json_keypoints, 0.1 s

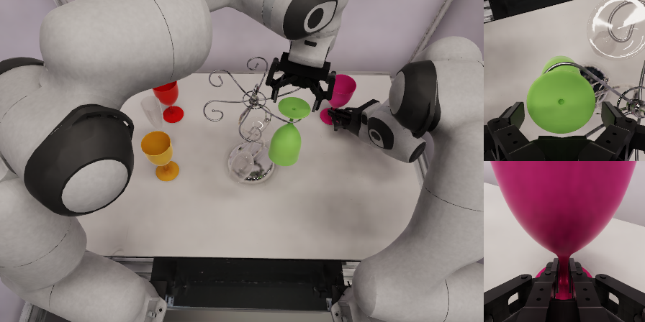R 630 -287 33, 75 52 -42, 57 -82 0, 9. L 403 -97 348, -16 8 -98, 26 97 4, 85. Camera -98 9 947, 50 2 -87, 3 -100 -1
{"right": {"points": [540.5, -348.8, 83.2, 622.0, -274.9, 32.9, 638.6, -299.0, 33.0]}, "left": {"points": [422.3, -107.0, 466.5, 416.8, -46.9, 350.4, 390.0, -147.8, 346.4]}}

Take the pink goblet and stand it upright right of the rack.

{"right": {"points": [539.9, -348.4, 78.4, 623.3, -278.4, 27.0, 634.8, -294.8, 27.1]}, "left": {"points": [416.7, -103.6, 459.3, 408.9, -45.9, 342.0, 382.1, -147.4, 340.9]}}
